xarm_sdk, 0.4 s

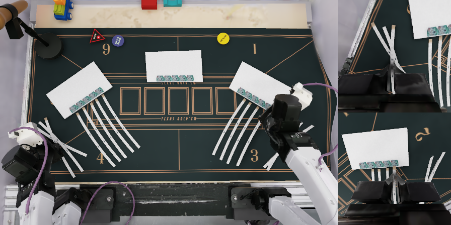R 301 -348 53, 52 -37 -77, -60 -80 -2, 8. L 187 428 21, 57 29 -77, 46 -89 0, 8. Camera 209 17 813, 12 -1 -99, -1 -100 1
right.set_servo_cartesian([300.7, -347.7, 52.9, -178.9, -39.7, -37.6])
right.set_gripper_position(74)
left.set_servo_cartesian([187.3, 428.4, 21.0, 179.8, -39.5, 27.2])
left.set_gripper_position(74)

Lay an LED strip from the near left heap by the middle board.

right.set_servo_cartesian([293.0, -343.7, 20.9, -180.0, -38.5, -36.4])
right.set_gripper_position(7)
left.set_servo_cartesian([188.1, 424.4, 50.0, 179.8, -39.0, 29.5])
left.set_gripper_position(6)
